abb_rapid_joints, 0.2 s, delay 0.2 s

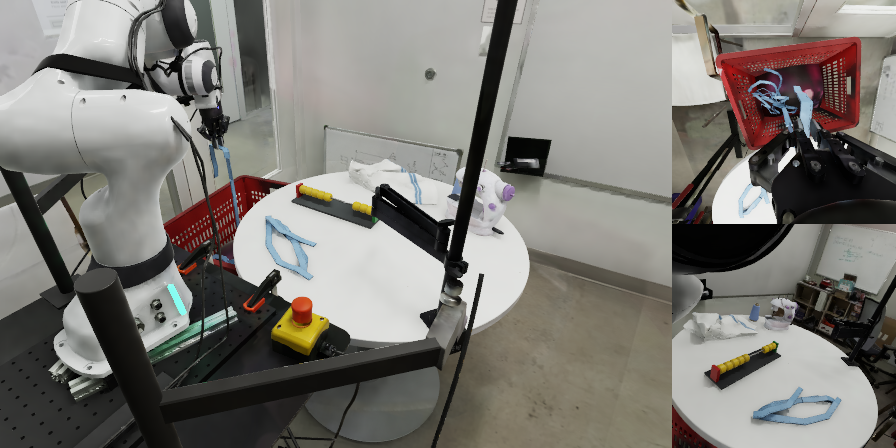R joints 42 57 -5 -73 4 137 129, 618 480 186, 11 7 -99, 99 -3 11, 19. Camera -259 -560 687, 71 45 -54, 53 -85 0
MoveAbsJ [41.9,56.9,-5.3,-72.7,3.9,136.6,128.7], vmax, fine, tool0;
g_MoveTo 19.1;

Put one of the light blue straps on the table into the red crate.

MoveAbsJ [41.4,59.9,-4.6,-69.7,4.3,137.3,127.7], vmax, fine, tool0;
g_MoveTo 0.0;
